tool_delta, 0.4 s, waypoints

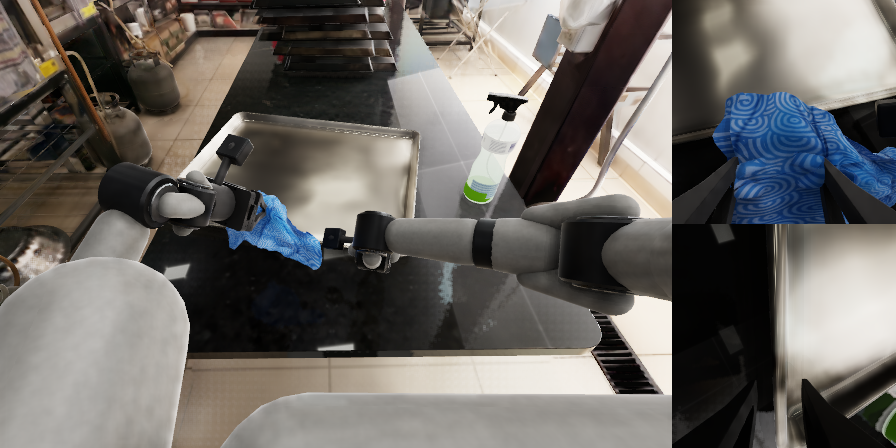R 92 578 485, 12 84 52, 17 -54 83, 28. L -156 414 456, 32 68 65, 90 -1 -43, 50. Base. Camera 609, 0 71 70, 100 0 0

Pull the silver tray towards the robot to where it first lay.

R500502503501500501472 L498499501500499500461
